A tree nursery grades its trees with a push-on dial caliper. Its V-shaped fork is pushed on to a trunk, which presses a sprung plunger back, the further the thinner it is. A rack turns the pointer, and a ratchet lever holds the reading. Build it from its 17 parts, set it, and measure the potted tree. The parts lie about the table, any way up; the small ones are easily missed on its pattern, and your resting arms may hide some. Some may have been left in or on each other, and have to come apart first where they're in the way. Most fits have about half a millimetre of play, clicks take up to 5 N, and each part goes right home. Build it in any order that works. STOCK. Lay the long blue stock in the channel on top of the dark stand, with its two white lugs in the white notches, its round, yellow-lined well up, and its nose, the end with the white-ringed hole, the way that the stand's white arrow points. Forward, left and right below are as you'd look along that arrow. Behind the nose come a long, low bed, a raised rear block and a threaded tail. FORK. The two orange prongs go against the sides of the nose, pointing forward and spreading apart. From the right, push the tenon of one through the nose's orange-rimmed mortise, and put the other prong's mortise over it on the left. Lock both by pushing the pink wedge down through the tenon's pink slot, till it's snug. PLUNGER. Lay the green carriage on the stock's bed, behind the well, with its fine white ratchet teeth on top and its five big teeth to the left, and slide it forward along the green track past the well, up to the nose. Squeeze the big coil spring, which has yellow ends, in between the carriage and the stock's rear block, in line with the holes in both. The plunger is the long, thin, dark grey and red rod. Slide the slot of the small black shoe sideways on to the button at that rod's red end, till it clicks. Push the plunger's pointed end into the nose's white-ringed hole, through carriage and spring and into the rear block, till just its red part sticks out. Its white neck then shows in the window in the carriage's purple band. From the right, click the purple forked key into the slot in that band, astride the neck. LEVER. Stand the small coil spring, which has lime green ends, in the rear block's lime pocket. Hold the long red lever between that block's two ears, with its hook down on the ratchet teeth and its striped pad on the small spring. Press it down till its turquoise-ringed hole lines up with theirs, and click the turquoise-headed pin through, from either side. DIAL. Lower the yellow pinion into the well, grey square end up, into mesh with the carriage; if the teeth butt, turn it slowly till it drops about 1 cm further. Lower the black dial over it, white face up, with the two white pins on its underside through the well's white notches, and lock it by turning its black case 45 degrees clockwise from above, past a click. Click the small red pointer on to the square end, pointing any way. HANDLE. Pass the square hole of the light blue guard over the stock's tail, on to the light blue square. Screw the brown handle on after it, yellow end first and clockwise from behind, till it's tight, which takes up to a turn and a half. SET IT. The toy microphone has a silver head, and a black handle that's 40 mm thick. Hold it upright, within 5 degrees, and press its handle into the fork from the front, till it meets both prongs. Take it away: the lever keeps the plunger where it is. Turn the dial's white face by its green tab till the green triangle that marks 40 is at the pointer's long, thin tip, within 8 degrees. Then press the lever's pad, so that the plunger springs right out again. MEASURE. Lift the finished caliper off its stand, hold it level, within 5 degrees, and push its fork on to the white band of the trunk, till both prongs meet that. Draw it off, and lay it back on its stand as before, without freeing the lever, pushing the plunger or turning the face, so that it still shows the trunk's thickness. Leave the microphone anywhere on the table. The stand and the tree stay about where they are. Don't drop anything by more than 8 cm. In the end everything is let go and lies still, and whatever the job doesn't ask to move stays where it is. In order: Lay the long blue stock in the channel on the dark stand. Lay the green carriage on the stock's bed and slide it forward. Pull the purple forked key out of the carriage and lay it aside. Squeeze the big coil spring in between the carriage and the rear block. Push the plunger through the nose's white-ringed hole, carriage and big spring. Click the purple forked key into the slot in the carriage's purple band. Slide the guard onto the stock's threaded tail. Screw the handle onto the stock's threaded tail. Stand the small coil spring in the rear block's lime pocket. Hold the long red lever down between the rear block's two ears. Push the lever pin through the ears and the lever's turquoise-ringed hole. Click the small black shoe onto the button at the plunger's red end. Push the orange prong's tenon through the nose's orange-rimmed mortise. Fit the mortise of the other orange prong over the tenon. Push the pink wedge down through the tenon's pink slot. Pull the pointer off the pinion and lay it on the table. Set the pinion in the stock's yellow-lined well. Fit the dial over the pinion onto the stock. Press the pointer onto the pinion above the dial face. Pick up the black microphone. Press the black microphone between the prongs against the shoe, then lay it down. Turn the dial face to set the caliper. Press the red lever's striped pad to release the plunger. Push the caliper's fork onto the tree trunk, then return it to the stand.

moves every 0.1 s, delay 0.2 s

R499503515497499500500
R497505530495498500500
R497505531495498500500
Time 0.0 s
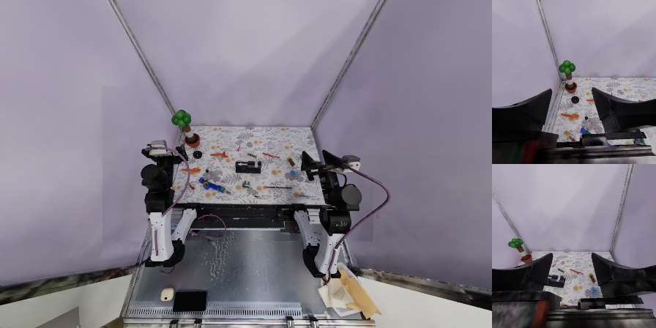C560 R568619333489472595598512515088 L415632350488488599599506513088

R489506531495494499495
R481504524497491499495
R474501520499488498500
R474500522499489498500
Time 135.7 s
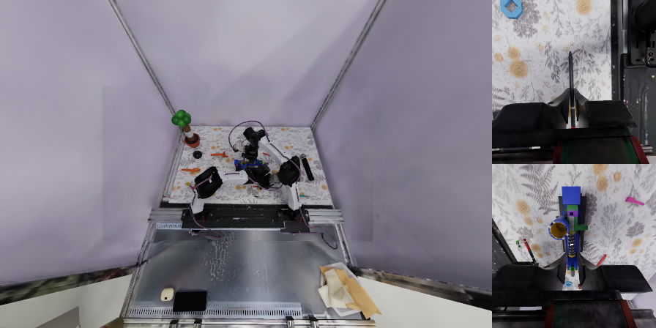C560 R507713378466594500503501600024 L538734338572570496497498400009

R527479490501496496500 L467475515508504491492
R534474489501497496500 L466477516508505492492
R537472488501497495500 L464480515508505493492
R537473489501497495500 L463481515507505493492
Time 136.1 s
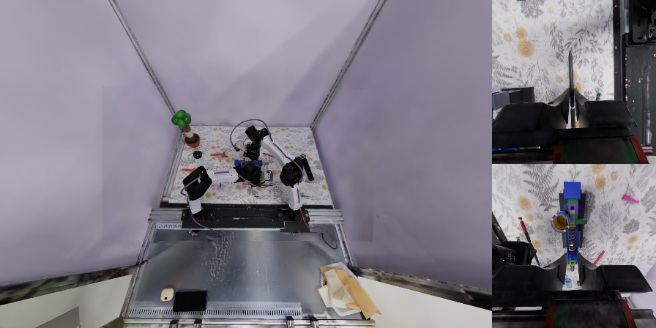C560 R510707377465594502502498600024 L525731341572569498497501400009

R534471490504497495500 L462484514507505494492
R530468492507498495500 L461485513506505494492
R527466494509498495500 L462486512506506495492
R519469495512498495500 L462487511506506495492
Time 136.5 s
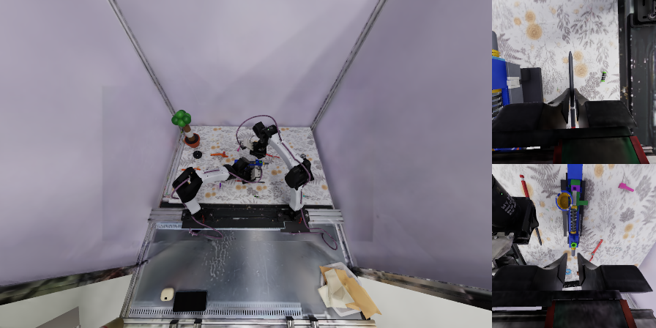C560 R519698375466594505501495600024 L511729346573568499496503400009

R512476496515497495500 L461488511507506495492
R507483496516497494500 L462490510506506496492
R500491494516497494500 L461490510506506496492
R492495494517496493500 L461490510506507496492
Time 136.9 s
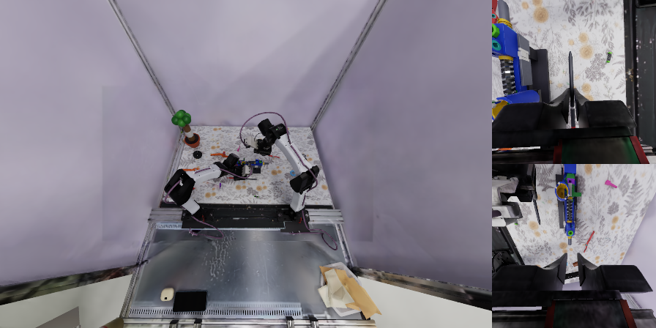C560 R525686374466592518501481598024 L498727351574567501496505400009

R489499495517497493500 L461491508506507496492
R486501496518498494500 L461491507506507496492
R483500496519499495500 L461492507506507496492
R482501497519499496500 L463492506506507496492
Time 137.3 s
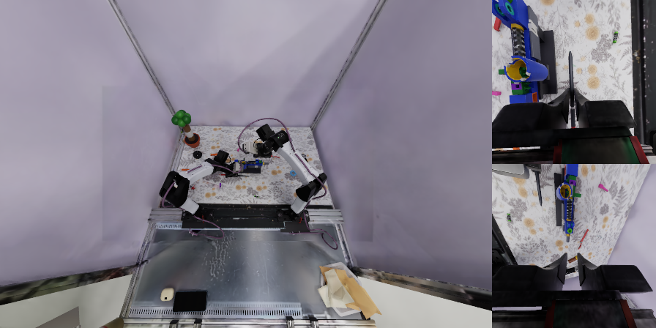C560 R523682368468590529493467594024 L484725356574567502496508400009

R479502497519500496500 L463490508506506495492
R478504498520500497500 L464487510507506495492
R477506499519501497500 L466484512508506495492
R475510499518501498500 L467483515508506495492
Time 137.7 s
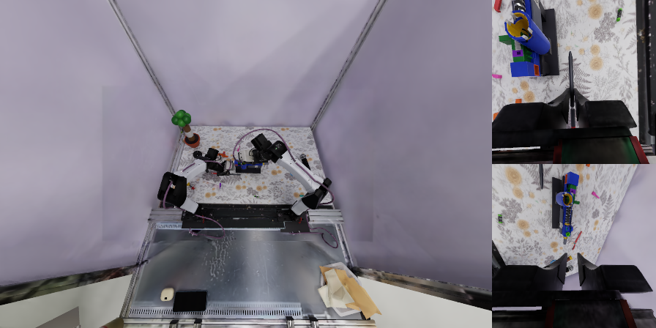C560 R518682363469585542486453587024 L470726359574567502496508400009

R474512500517501499500 L466485515507506495492
R474514500516501500500 L466489514506506495492
R472519501514502501500 L466491515506505496492
R470523502512502502500 L467490517506504496492
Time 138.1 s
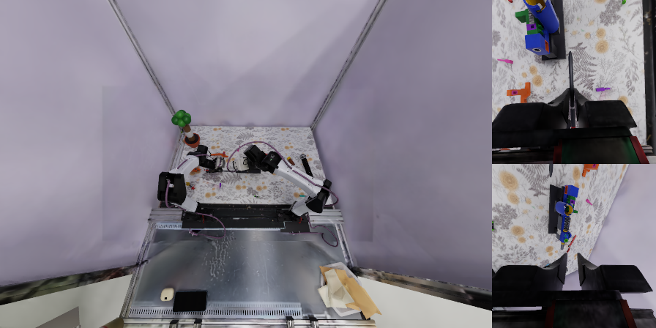C560 R510685359469580551480441579024 L457723364575566505496513401009

R468527503511503502500 L467489519506503496492
R476522505508503502500 L478490514506503495492
R475529507507503501500 L484491518506501496492
R474537509506503500500 L489491522507500496492
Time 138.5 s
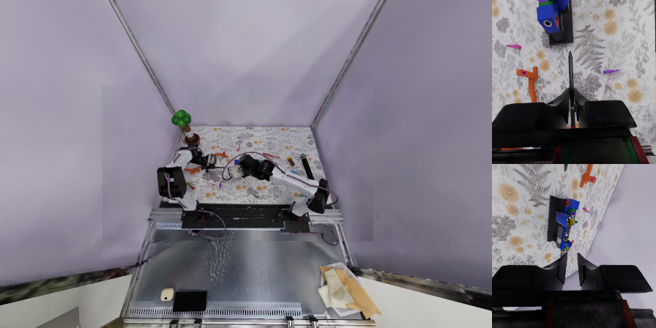C560 R503691357466575557478434572024 L445721370575566508496516401009

R472543508506503499500 L488490530507498496492
R470549507506503498500 L499490528508497496492
R471549508506503499500 L512492521507498497492
R473545509506503500500 L523492516506499497492
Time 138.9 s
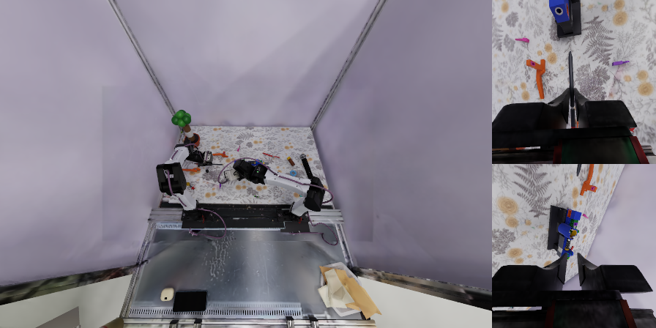C560 R496699357465572560477432570024 L439721376575565511498519402009

R478546507505503499500 L532492511505500497492
R482544505505503497500 L533493506505500497492
R488536503504503497500 L525493502504499497492
R490533502504503497500 L519492502504499497492
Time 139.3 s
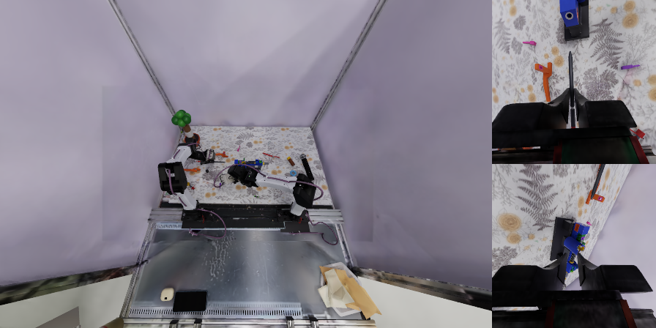C560 R489711358466572561475431568024 L445720380575565513498522402009

R493531502503503497500 L514492504504498498492
R494531502503503497500 L513494503504499498492
R496532501502502496500 L513494501504500498492
R498528500502503496500 L510494501504500498492
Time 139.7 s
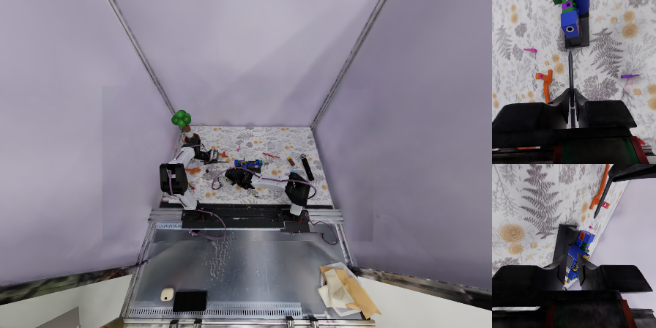C560 R486718359467571562474430567024 L450720380576564513498522402009

R500522500502503496500 L509493501504500499492
R501517500502503497500 L510494500504500499492
R502515500502503497500 L512494499504501499492
R502514500502503497500 L512495499504501499492
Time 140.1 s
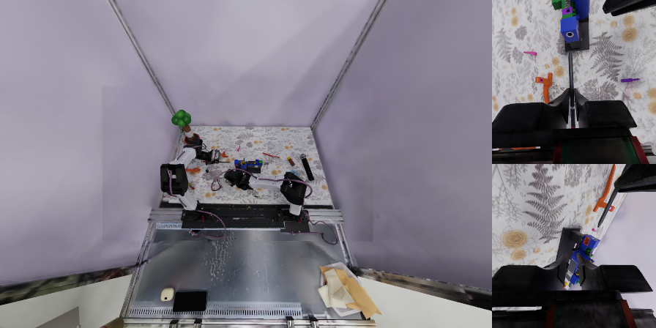C560 R484722359468572561473431567024 L453720379576563513498522402009

R502514500502503497500 L512495500504501499492
R502514500502503497500 L509495501504500499492
R502513500502502497500 L506494501504500499492
R502509500 L503494502504499499492
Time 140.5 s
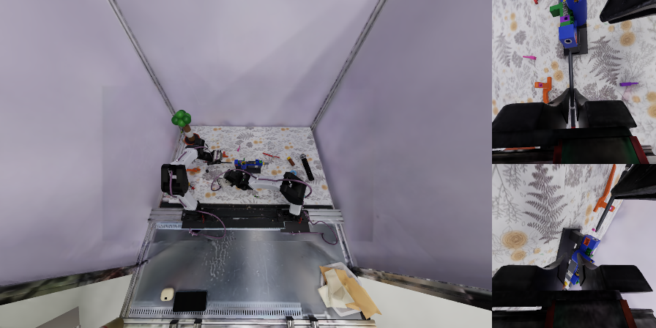C560 R484723359468572562473430567024 L456720379577563511497522402009

R502504500 L502494502504499500492
L502494502504500500492
L502495501504500500492
L502495501504500500492
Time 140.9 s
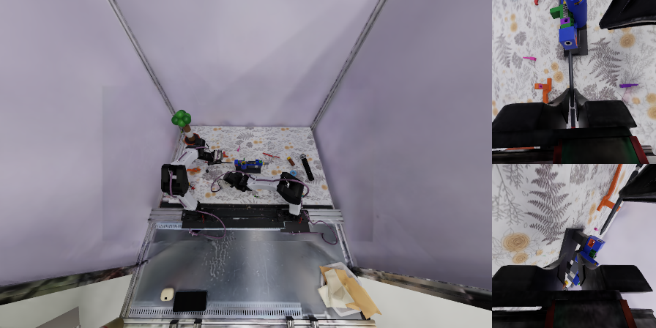C560 R485726359471572564472430566024 L456720379577563512497522402009

L501497501
hold
hold
hold
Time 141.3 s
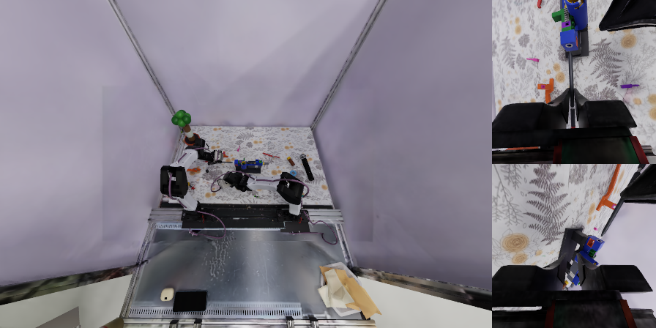C560 R485726359471571564473430566024 L457719379577562514497525403009

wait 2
L501501500
L503501500499500499492
L504501500
L505501500
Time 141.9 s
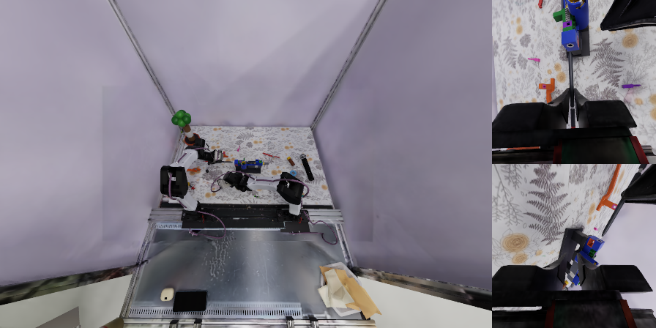C560 R485726359471571564473430566024 L457719379577562514497526403009

L506501500
L506502499499501499492
L504502499
L502502500
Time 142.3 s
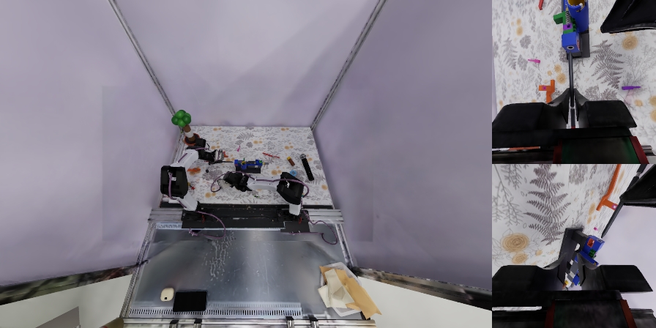C560 R485726359471571564473430566024 L458719379577562514497526403009

L501502500
L501502500
L501502500
L501502500
L501502500
L501502500
L501502500
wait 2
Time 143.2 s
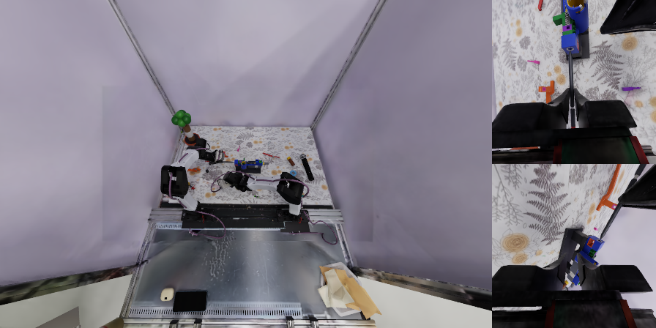C560 R485726359471571564473430566024 L459719379577562514497525403009

hold
hold
hold
hold
hold
hold
hold
L501499500
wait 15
L499499500
L498499501
L498499501
L498499501
L498499501
L498499501
hold
hold
hold
hold
hold
hold
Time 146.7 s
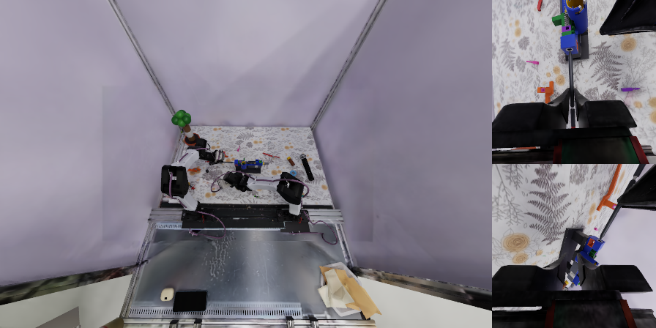C560 R485726359471571564472430566024 L459719379578562513497524403009

hold
hold
hold
hold
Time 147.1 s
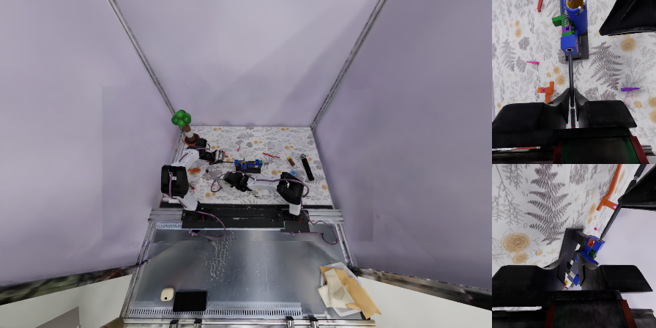C560 R485726359471571564472430566024 L459719379578562513496525403009

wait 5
L502500500
L504500500
L505500500
L505500500
L506500501
L507500501
L509500500
L509500500
L509501500
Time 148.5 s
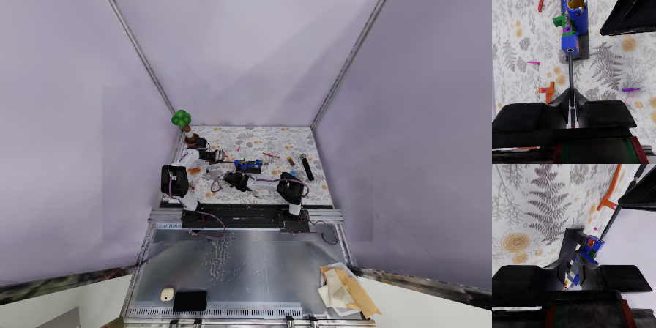C560 R485726359471571564472430566024 L460719379578562513496525403009

L508501500
L508501500
L508501499
L508502499
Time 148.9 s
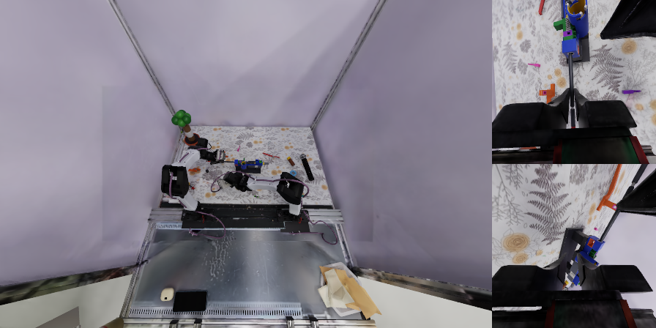C560 R485726359471571564472430566024 L461719379578561513496525403009

L509502499
L508502499
L507502499
L506501499
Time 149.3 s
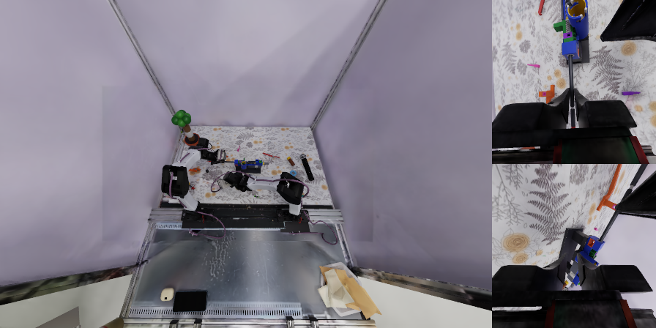C560 R485726359471571564472430566024 L462719379578562513496524403009

L505501499
L505501499
L504501499
L502501499
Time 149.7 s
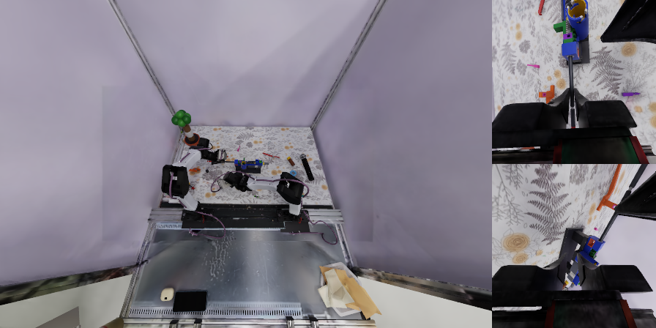C560 R485726359471571564472430566024 L463719379578562513497524403009

hold
L498500499
L498500499
L498500499
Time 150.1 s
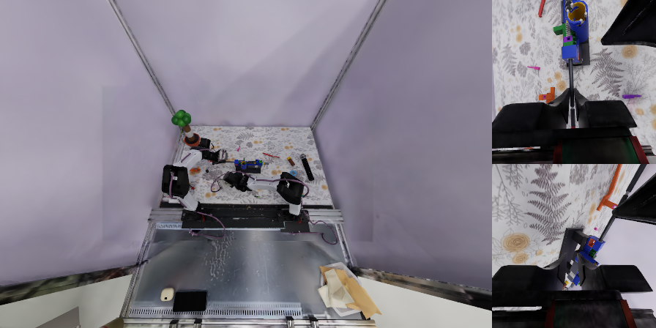C560 R485726359471571564472430566024 L464719379578561513496525403009

L498500499
L498500499
L498500499
L498500499
L498501499
hold
L500500499
L501500499500500499492
L503500499
L506500500
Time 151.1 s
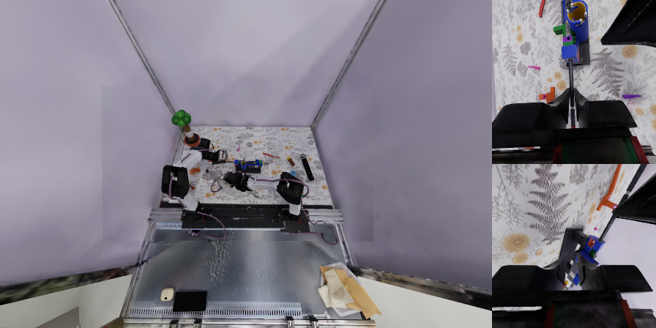C560 R485726359471571564472430566024 L464719379578561513497525403009

L508500499
L510499500
L512500499
L513500498
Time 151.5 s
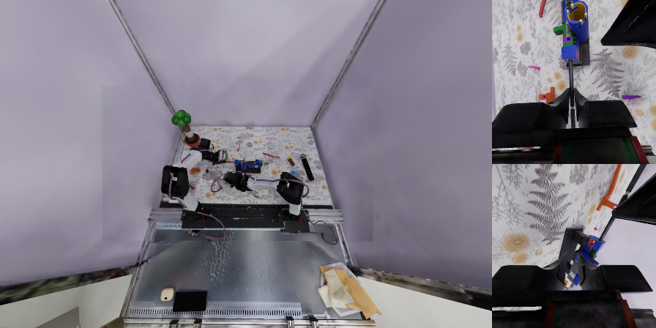C560 R485726359471571564472430566024 L465719379578561514497525403009

L510500499
L507500499
L505500499
L504500499
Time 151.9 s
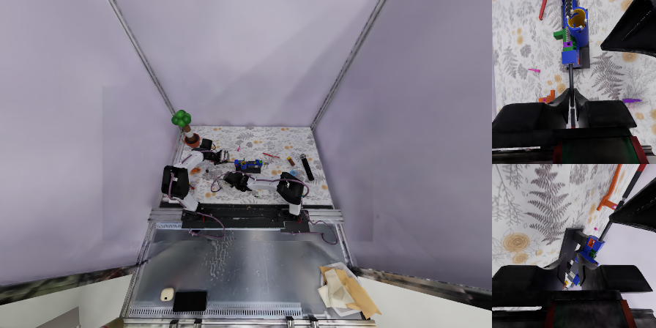C560 R485726359471571564472430566024 L467719379578561514497526403009

L504500500
L504500500
L503500500
L502500500
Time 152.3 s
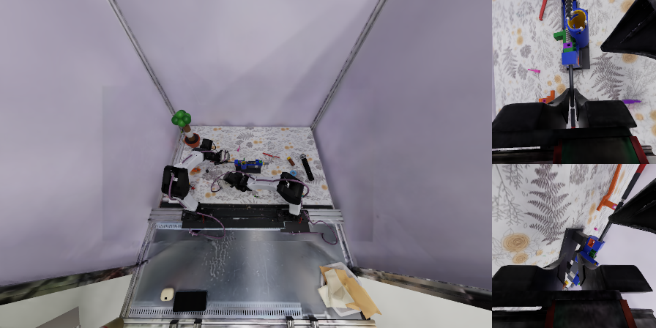C560 R485726359471571564472430566024 L467719379578561514497526403009

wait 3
L502500500
L503499501
L505499501
L506499501
L507499501
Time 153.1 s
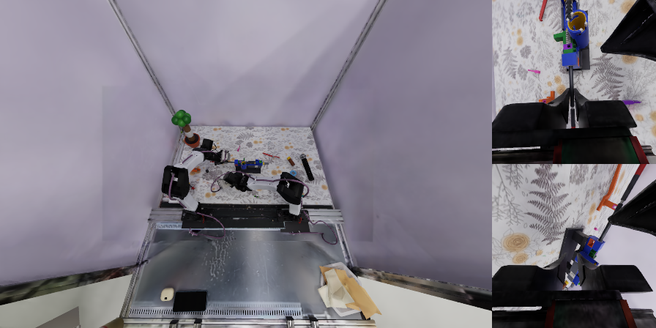C560 R485726359471571564472430566024 L468719379578561514497526403009

L507499501
L508500500
L509500500
L508500500
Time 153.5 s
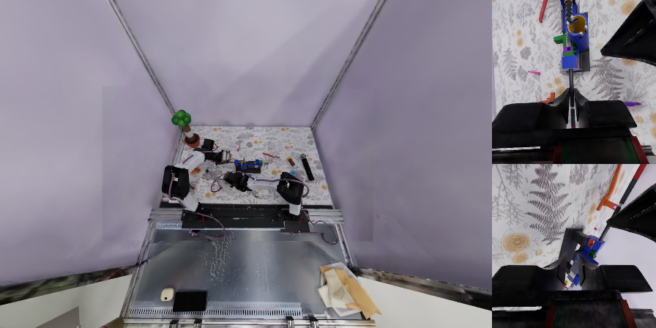C560 R485726359471571564472430566024 L470719379578561514497526403009

L505500500
L503500500
L502500500
hold
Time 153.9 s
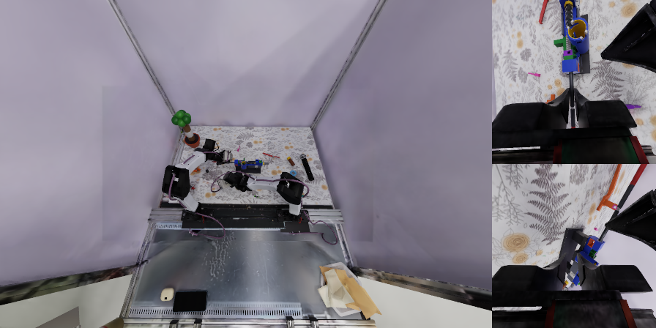C560 R485726359471571564472430566024 L471719378578562514497526403009

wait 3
L502500501
L503501501499500500492
L505501501
L506500501
L506500501
L506500501
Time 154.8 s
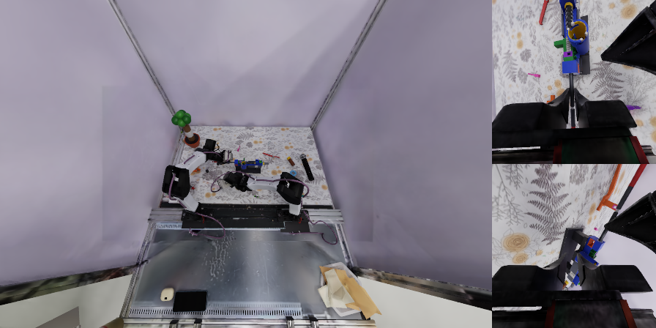C560 R485726359471571564472430566024 L472719378578561514497526403009

L507501501
L507501500
L505501500
L503501500
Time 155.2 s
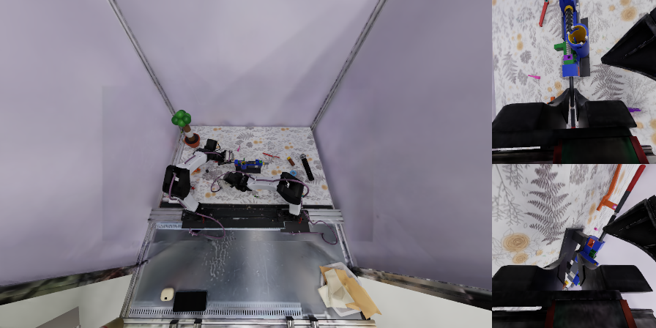C560 R485726359471571564472430566024 L474719378578561514497525403009

hold
hold
hold
hold
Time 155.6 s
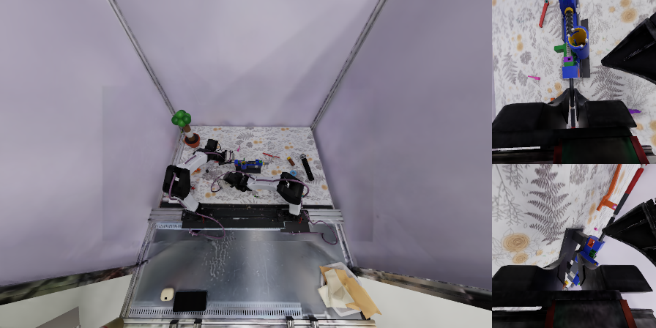C560 R485726359471571564472430566024 L475719378578561514497525403009

hold
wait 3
L499501501500500501521
L499501501500500501521
L499500501500500501519
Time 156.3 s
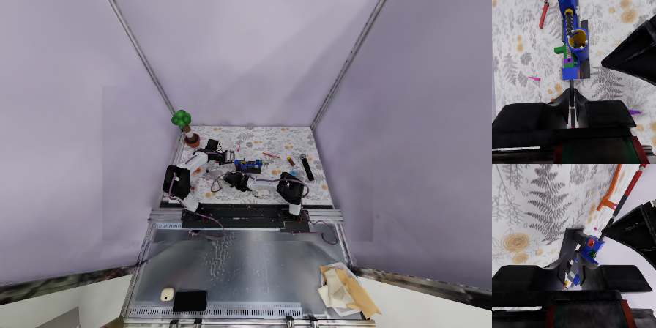C560 R485726359471571564472430566024 L475719378578561514497525403009

L498499501
L498499501
L498498502
L498498503
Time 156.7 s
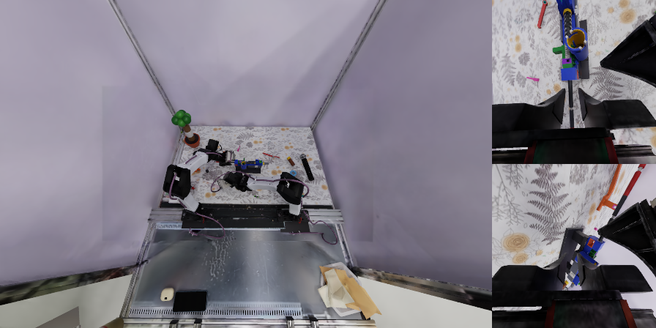C560 R485726359471571564472430566024 L476720378578562513496524403028

L498498503
L498498503
L498499502
L498500501
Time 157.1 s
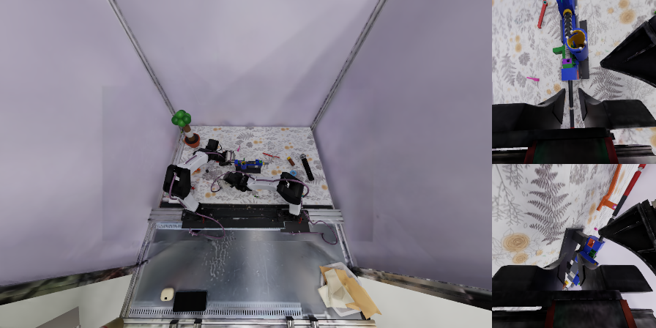C560 R485726359471571564472430566024 L476719378578562513496524403028

L498500502
L498500501
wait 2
L488501498500501501500
L477502496500502501500
L466502496
L463499495
L466497493500503499500
